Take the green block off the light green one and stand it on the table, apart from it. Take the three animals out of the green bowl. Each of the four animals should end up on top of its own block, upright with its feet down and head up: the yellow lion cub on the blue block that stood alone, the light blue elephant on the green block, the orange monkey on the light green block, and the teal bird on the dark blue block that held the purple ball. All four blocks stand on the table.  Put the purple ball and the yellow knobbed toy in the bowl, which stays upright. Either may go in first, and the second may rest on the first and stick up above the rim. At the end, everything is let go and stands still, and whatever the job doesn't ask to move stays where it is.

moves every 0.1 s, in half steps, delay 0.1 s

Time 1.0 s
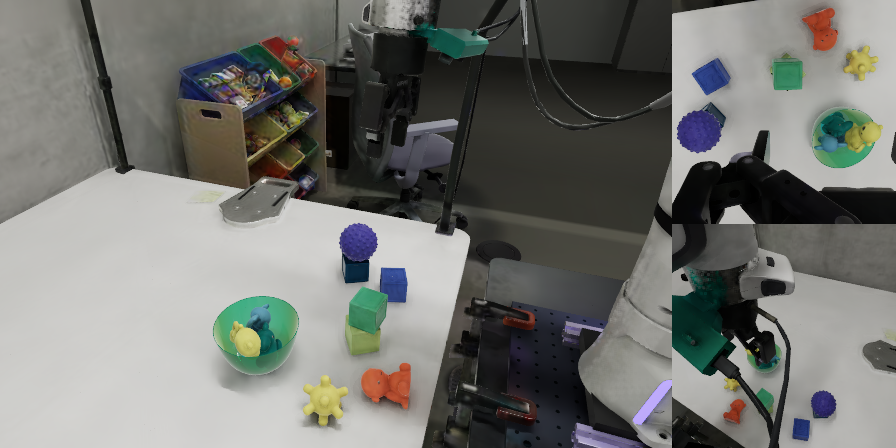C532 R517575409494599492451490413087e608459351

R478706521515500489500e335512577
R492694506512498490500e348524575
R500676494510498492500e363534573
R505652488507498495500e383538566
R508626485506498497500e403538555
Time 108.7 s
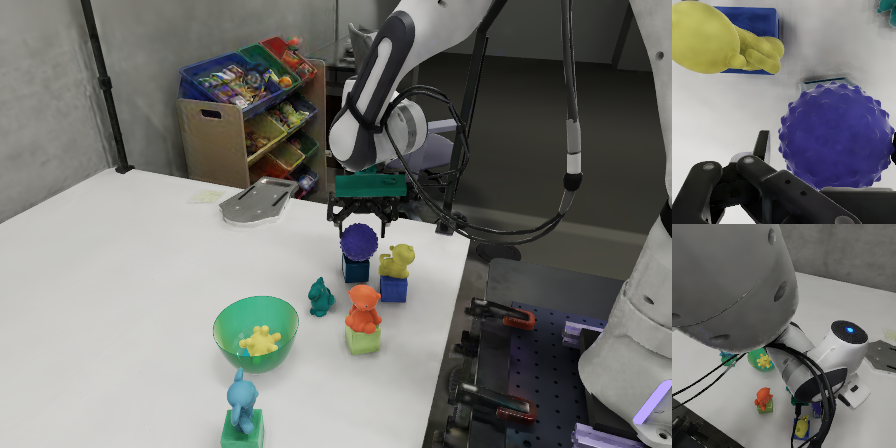C532 R514638459502600499400502500087e560487397

R490532508
R490524508
R492516506
R490512505
R490510505
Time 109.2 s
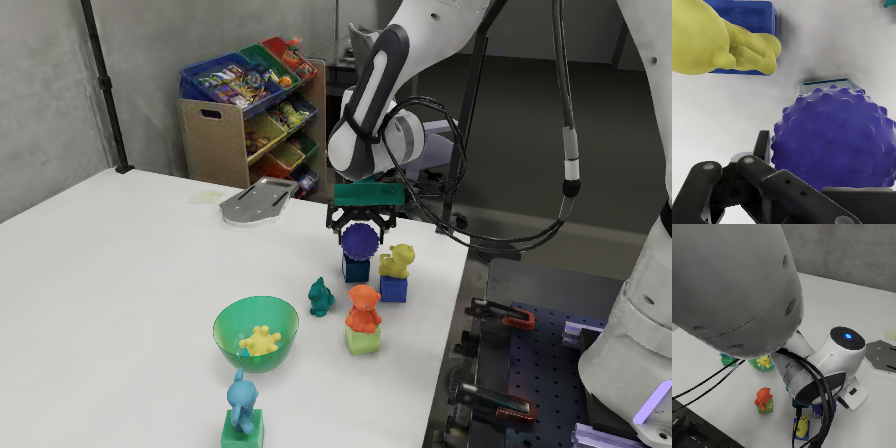C532 R514642459502600499400502500087e558490399

R490508505
R490508505
R492508503
R494506500500500503460
R497502500500500503460
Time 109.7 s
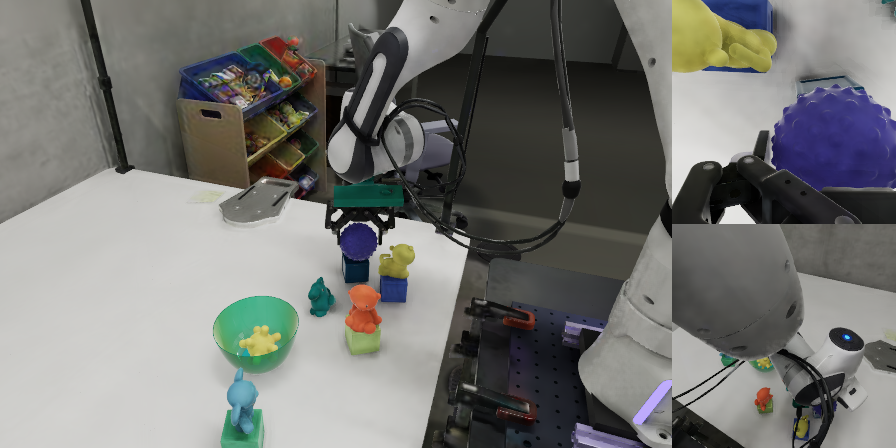C532 R513643460501600500400501500084e557490400

R499500501499500501460
R503500500500500500460
R501502499500500500460
R501502499500500500460
R501484499
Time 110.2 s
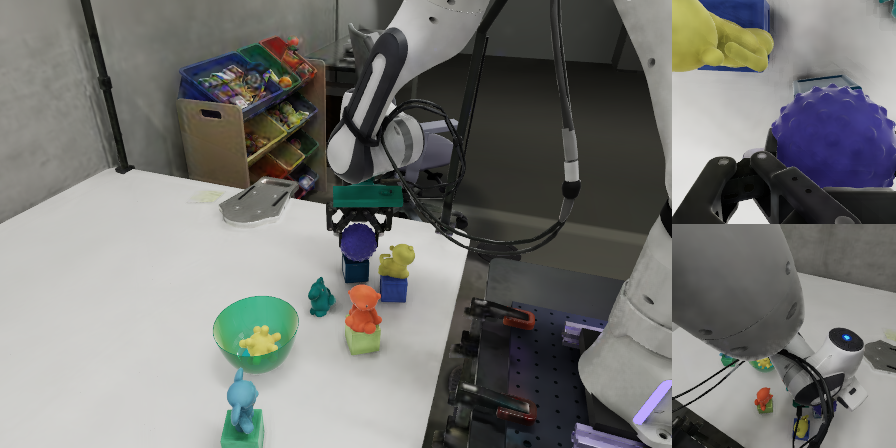C532 R512643460500600500400500499075e557490399

R501468499
R486448479500494500490
R471430460499488499490
R459428435499480499490
R454432417497476497490
R458440407498474496490
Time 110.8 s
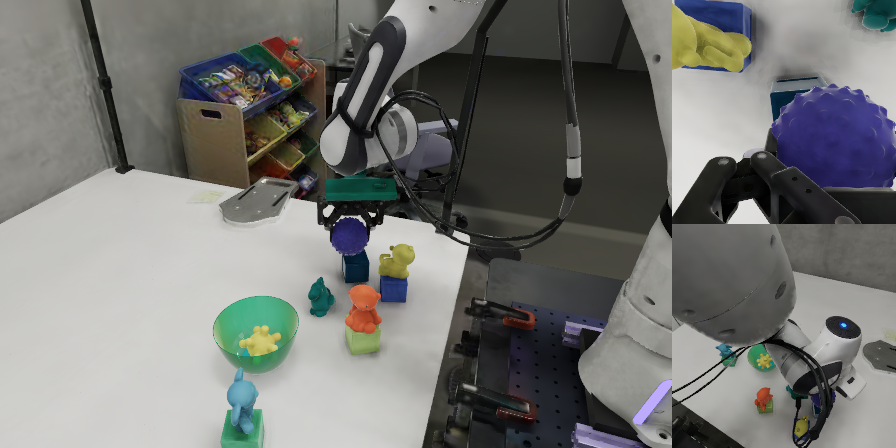C532 R506637457498600501400498494075e558488397

R481454429500480494490
R484460431500478494490
R483464433500476494490
R474462425500474494490
R485466440501480493490
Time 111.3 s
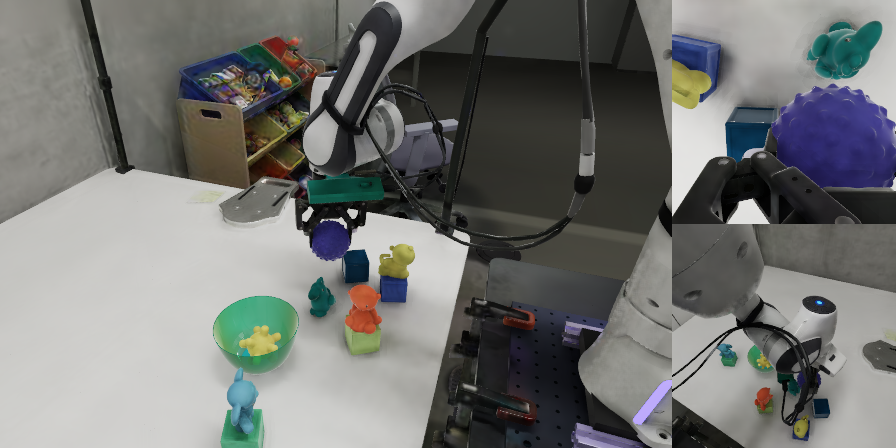C532 R495632443497600500402497479075e556483390

R480470436501480493490
R477472433501478493490
R470474423501476493490
R482476440501482493490
R480476439501480493490
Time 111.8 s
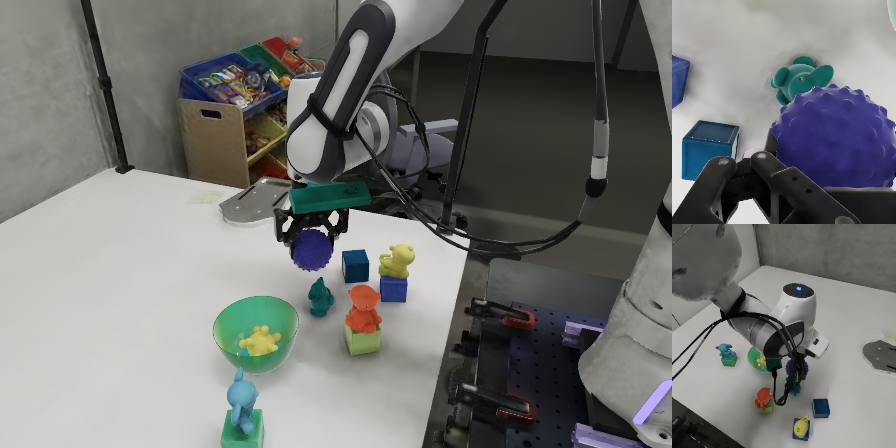C532 R486631432497600499406497467075e554482385

R477476439501478493490
R469474431501474493490
R478474447501480493490
R474474446503478494490
R471472446503476494490
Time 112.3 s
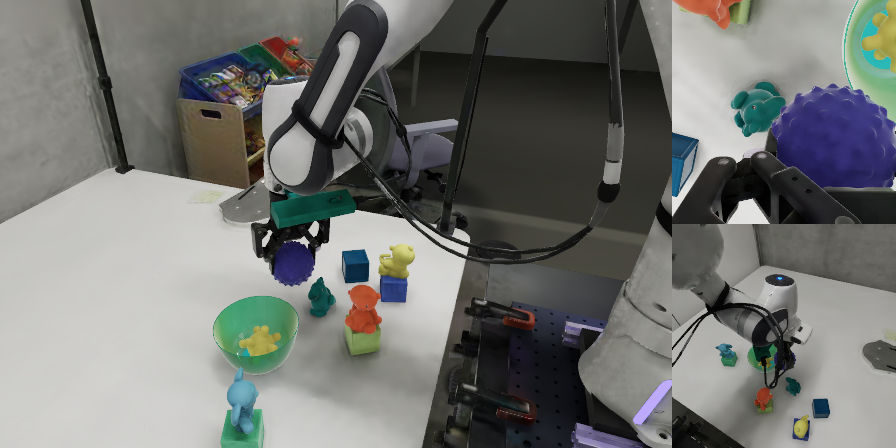C532 R478630420497600498410497456075e551482381

R462472438504472493490
R475474453504478493490
R471474449504476493490
R467476448503474494490
R464476445503472494490
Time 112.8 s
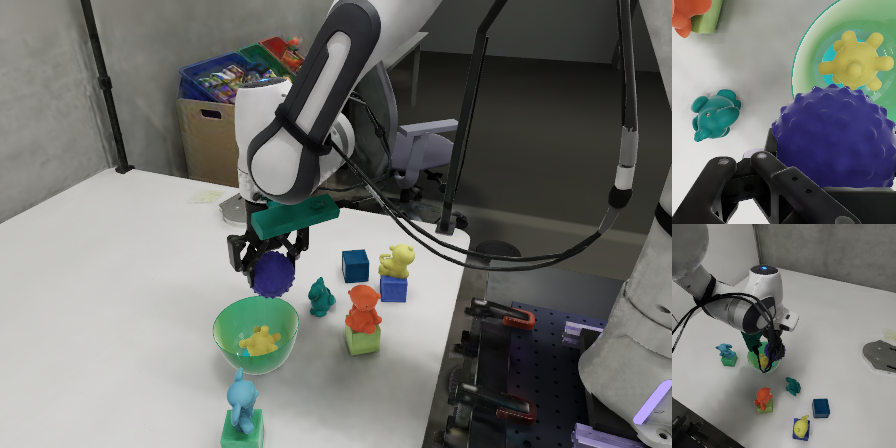C532 R470628409498600498418497443075e549482378

R471480457503478494490
R476482461505480494490
R480486471505484494490
R483488474505486494490
R485490478504488493490
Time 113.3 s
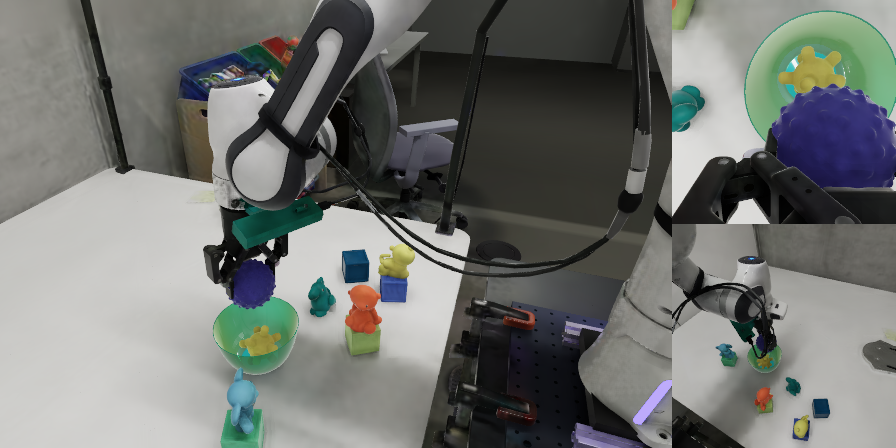C532 R463625400497600498424497435075e548482375

R488492484504490493490
R490492488504490493490
R492492490505492494490
R494492492505492494490
R497492492505492494490
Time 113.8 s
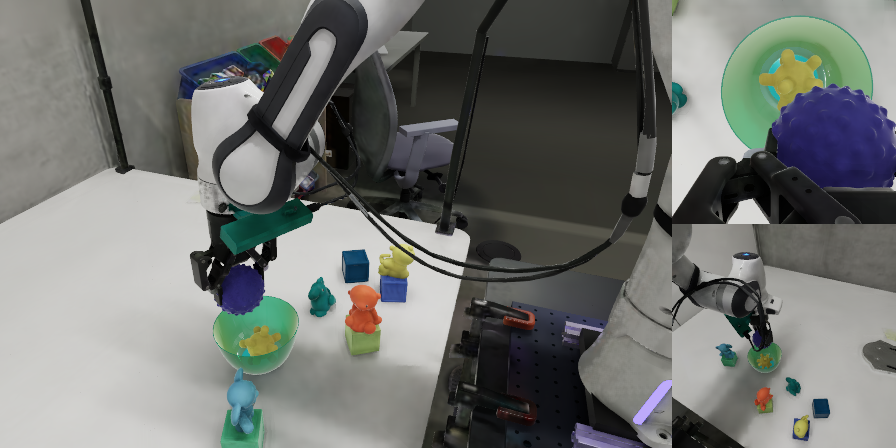C532 R460625396497600498427497431075e546483373

R497492492504492493490
R498494496504494493490
R501494501504496493490
R504494504505496494490
R507494507505496494490
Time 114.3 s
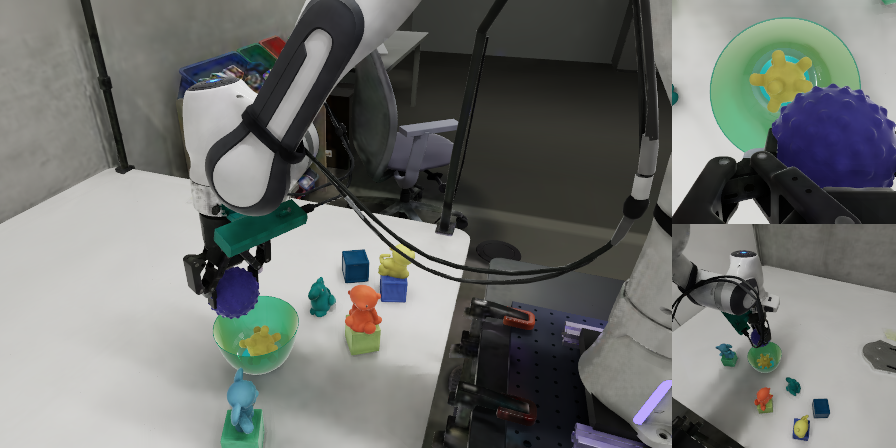C532 R458624394498600498429497430075e546483373

R509494505505496494490
R509494505504498496490
R506494505
R504494504
R504494504
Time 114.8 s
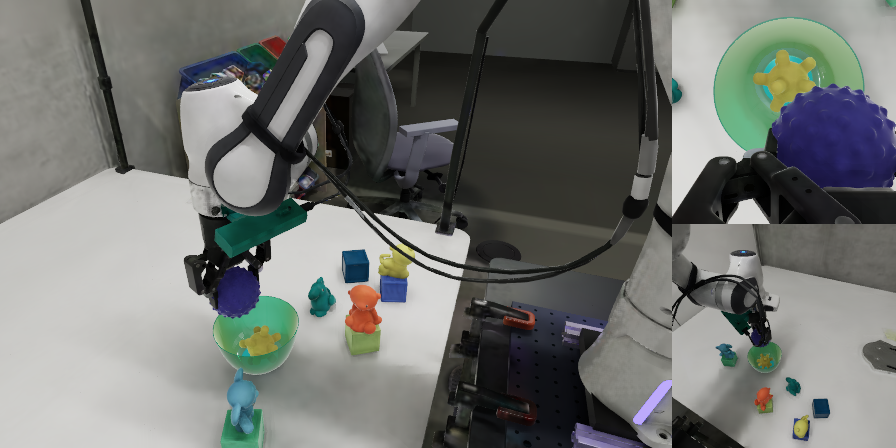C532 R459624395500600499430499428075e546483373

R503496503
R504496501
R503496500
R503496500
R503496500
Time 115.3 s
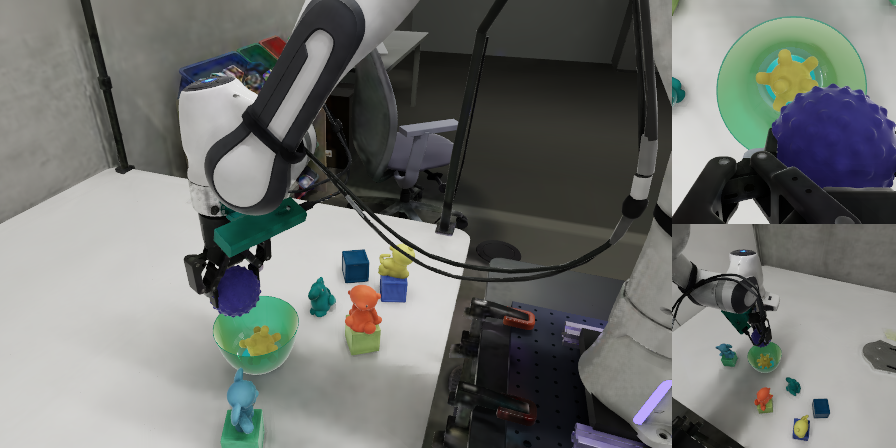C532 R459624395500600500429500429075e546483373

R503496500
R503498500
R504500498
R504500498
R504502498
R503522508
R504542517
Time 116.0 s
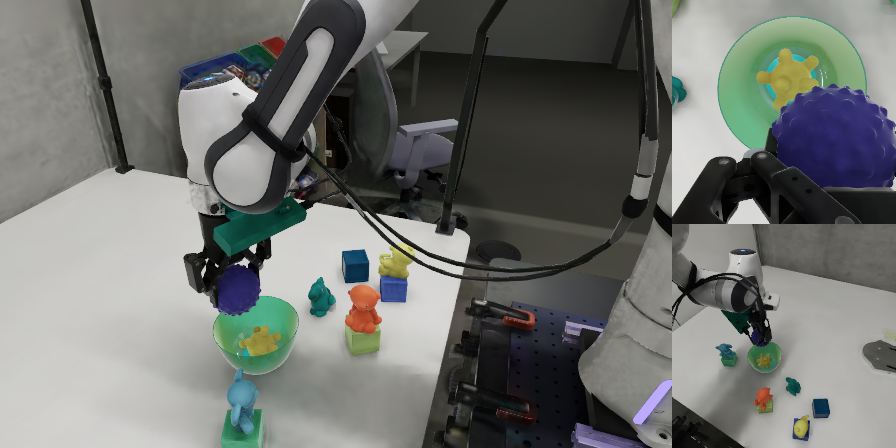C532 R459624395500600500429500429075e545483373

R500566527
R494584533
R487586526
R481582518
R475566512
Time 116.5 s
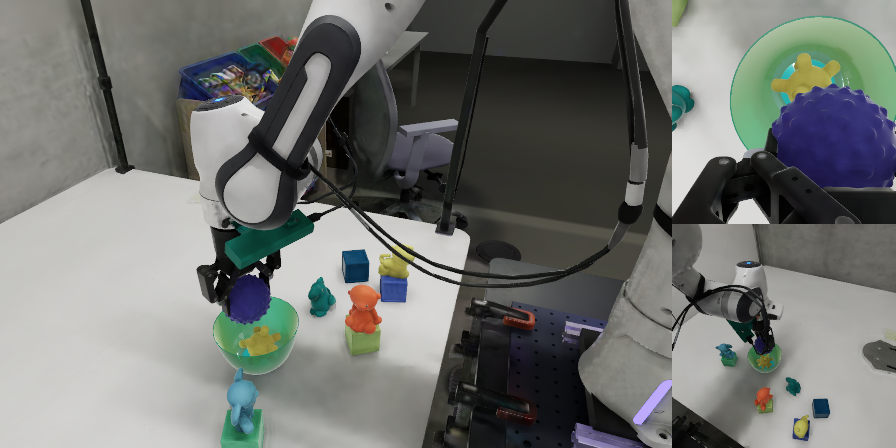C532 R462633398502600500428501431075e543487374

R475552510499496504490
R475538510502496504490
R475530510502496504490
R476524508500496506490
R478520507500496506490
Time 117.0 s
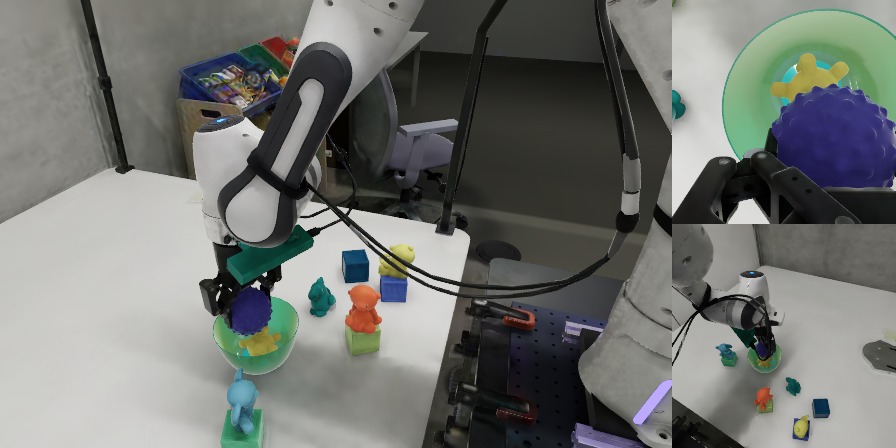C532 R462639399503600500428502431075e540491376

R478518507500496506490
R480518507
R480518507
R483516506
R487512505499498501514
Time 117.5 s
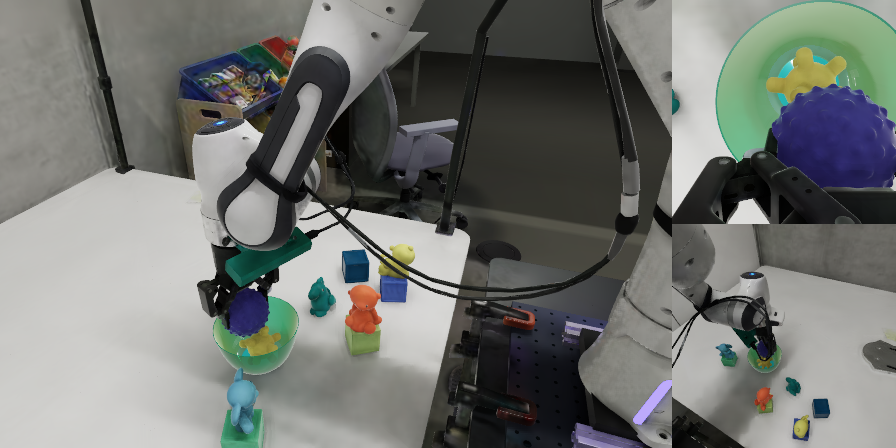C532 R460640399501600500429501430075e539492376

R492506503500498500513
R497500503500500500513
R501496501500500500508
R503484500
R504474498
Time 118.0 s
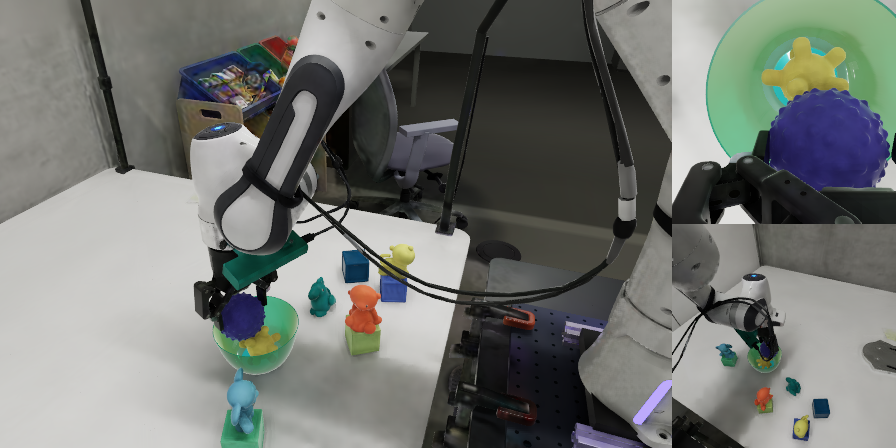C532 R459641400500600500429500429087e538493376

R504436498
R508402497
R523378505499510499500
R539368508497520497500
R563394520496534496500
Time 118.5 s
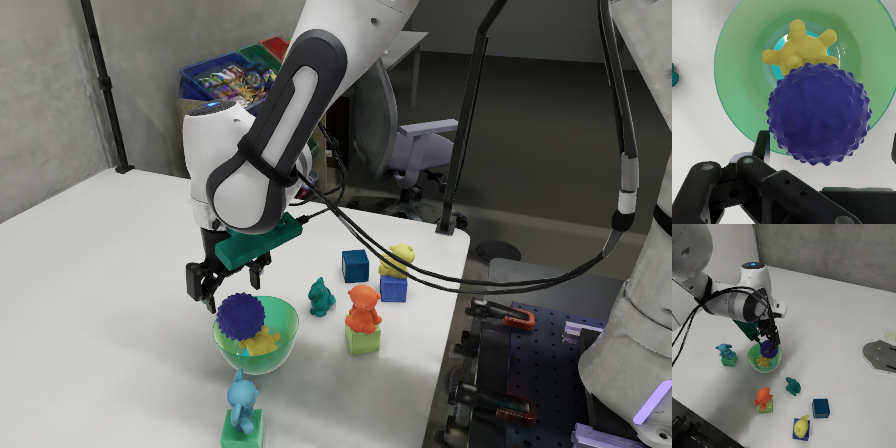C532 R456629403498600502428500430087e542488375

R581424528494548497500
R586458530494556497500
R585478526494560497500
R579488523494560500500
R572490522496562502500
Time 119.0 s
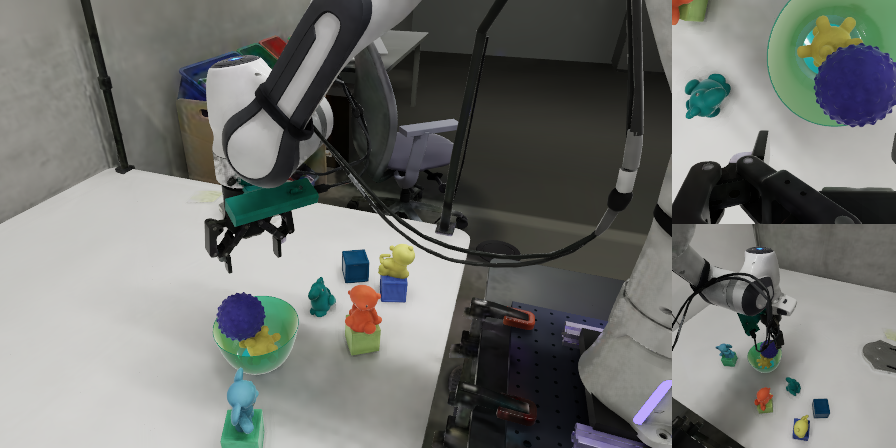C532 R467620412500600502412500453087e549480374

R569488525496562502500
R568488527496562504500
R572492531496562504500
R575496533496562504500
R575516533496560504500
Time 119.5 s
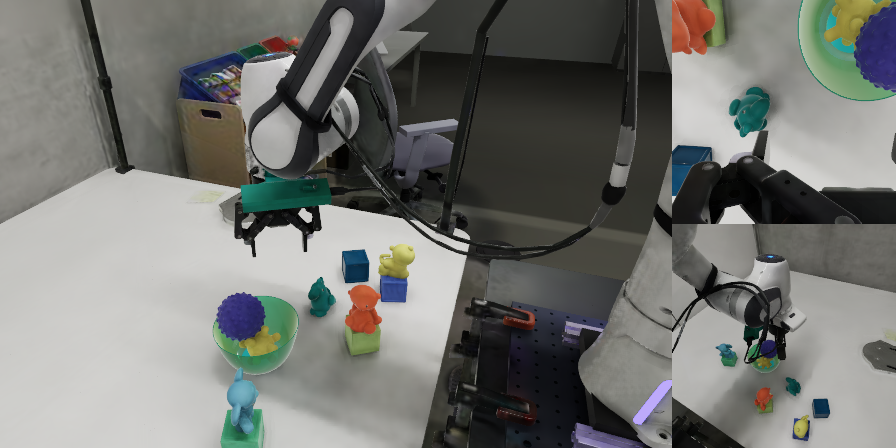C532 R477621421499600502401499486087e552478375

R572534534496558504500
R555532517497546503500
R547542513497546503500
R537546510497546503500
R533544508497542503500
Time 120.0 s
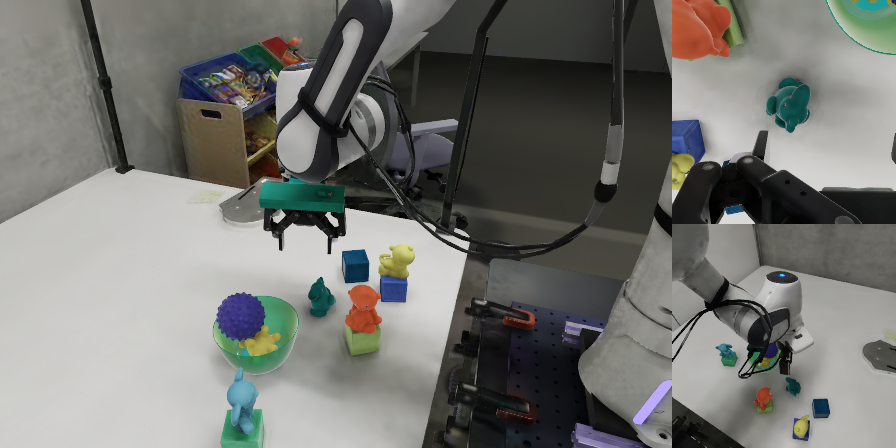C532 R487627428498600502401498514087e552479378

R530542509496536502500
R526536507496532502500
R522530506497528503500
R517526505497524503500
R514522502497522503500
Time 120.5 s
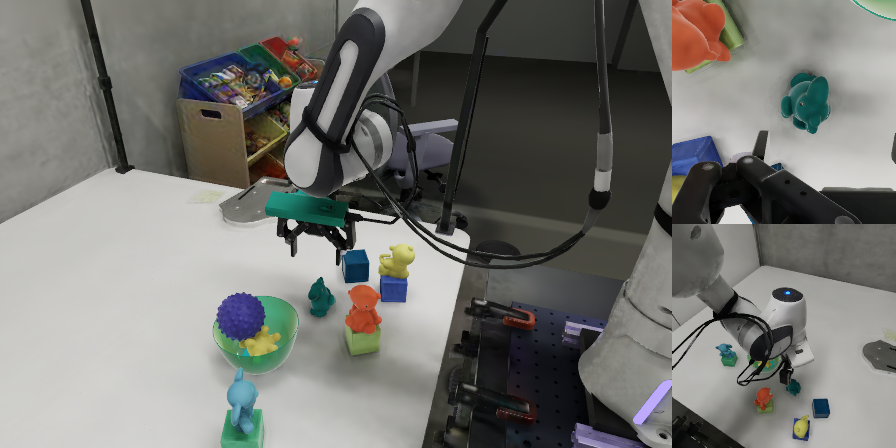C532 R491634431498600502404498528087e550482380

R514520499497520503500
R513518501497520503500
R513516501499520501500
R511516499499518501500
R508510497497516500500
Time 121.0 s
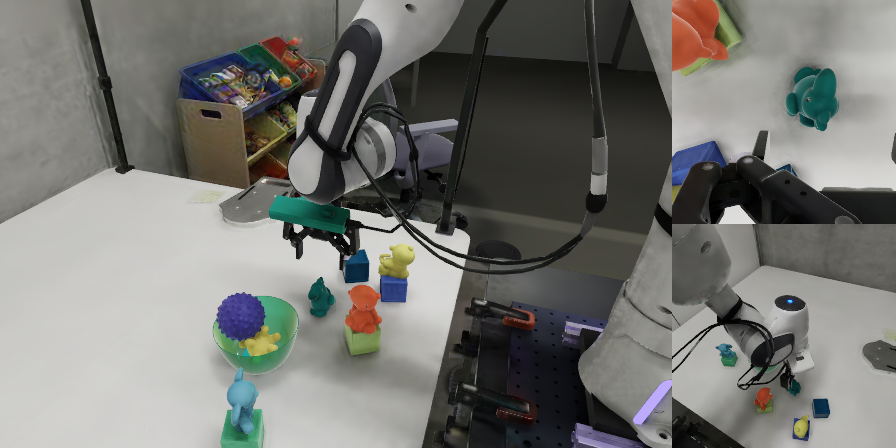C532 R493637433498600502406497534087e549484381

R505506494496512502500
R503504494497510503500
R503502494497510503500
R501502493497510503500
R502502491496510502500
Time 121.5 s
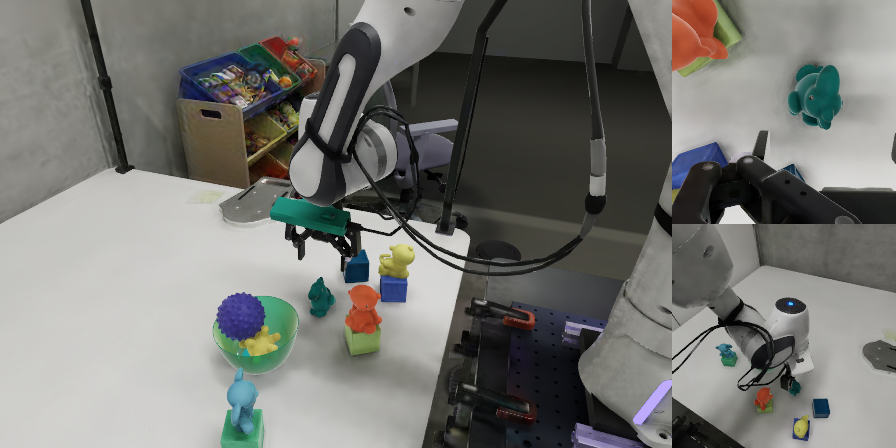C532 R493637433498600502407497536087e549484382

R502502491497508500500
R502500491
R501500493
R501500493
R503500494
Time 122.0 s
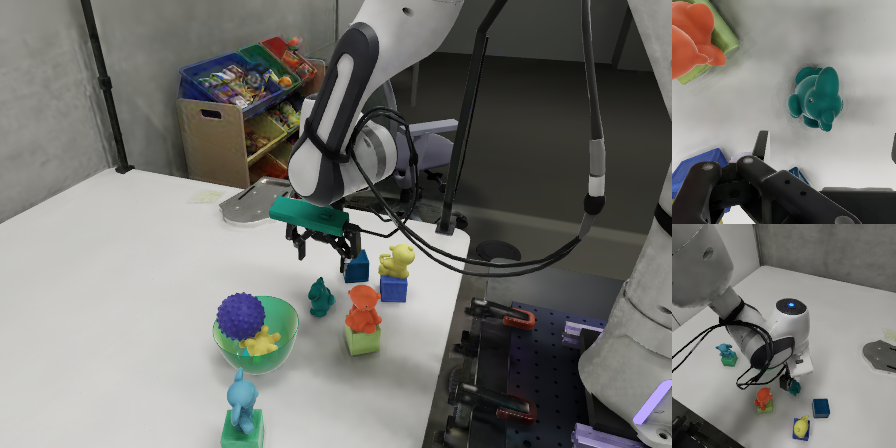C532 R493638433497600502408497540087e548485382

R504498496
R503498497
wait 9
R499526501
R496556502501498501500
R496568502
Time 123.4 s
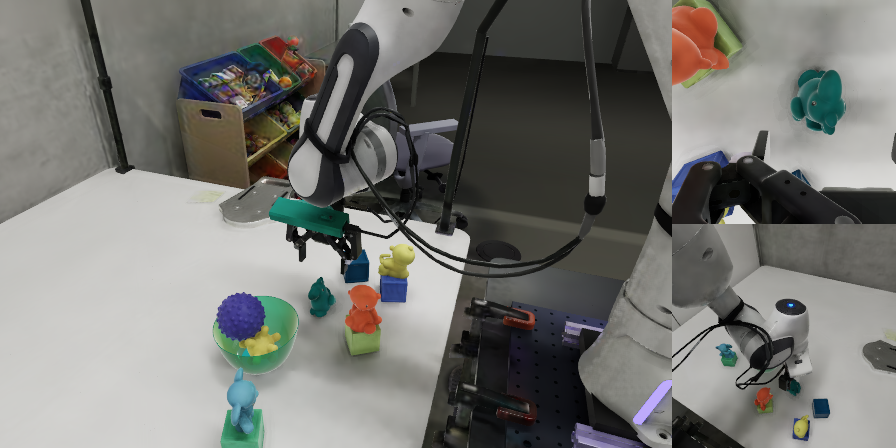C532 R494639432498600501408498540087e547486382

R492586506
R489594512
R487590518
R485582519
R484566521503498506500
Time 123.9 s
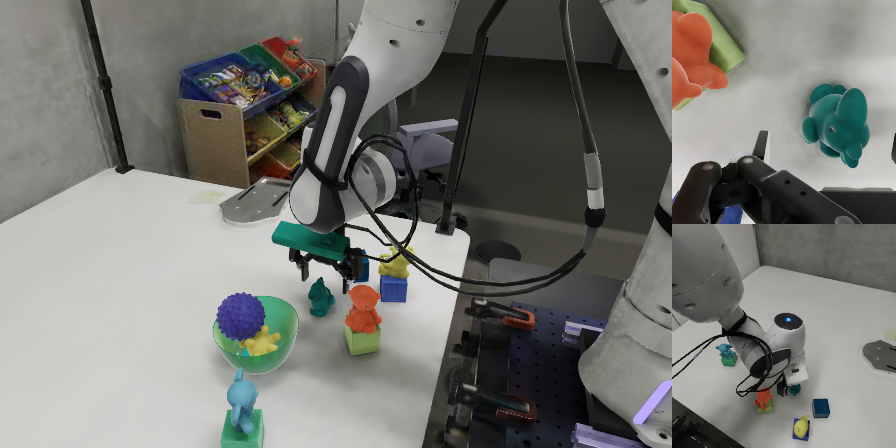C532 R495651430499600500409499541087e543492385

R482554519503498506500
R484540518503496506500
R485532516502496504500
R488526513502496504500
R489522515502496504500
